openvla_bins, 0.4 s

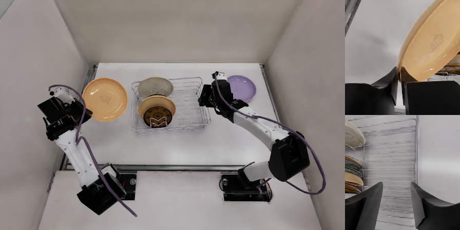R 156 -78 925, -25 -36 90, 96 5 28, 45. L -365 -12 817, -4 -40 92, 87 -47 -17, 4. Camera 940, 0 -50 -87

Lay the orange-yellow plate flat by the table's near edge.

92 134 119 147 132 83 133 113 167 145 109 144 95 0
